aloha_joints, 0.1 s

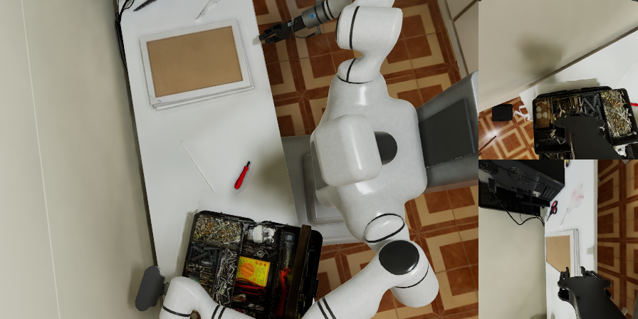R joints -32 79 -147 -46 -144 66 289, 125 -454 90, 85 8 -53, -52 -5 -85, 36. L joints -64 -79 136 51 94 79 -181, 414 253 168, 0 0 -100, -40 -92 0, 3. Camera 277 112 1301, -2 -15 -99, -99 12 0
[-1.123, -1.386, 2.367, 0.891, 1.646, 1.386, -3.163, 0.05, -0.560, 1.379, -2.572, -0.801, -2.505, 1.145, 5.051, 0.59]

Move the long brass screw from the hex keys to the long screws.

[-1.119, -1.407, 2.374, 0.872, 1.654, 1.372, -3.155, 0.00, -0.560, 1.379, -2.572, -0.801, -2.505, 1.145, 5.051, 0.60]
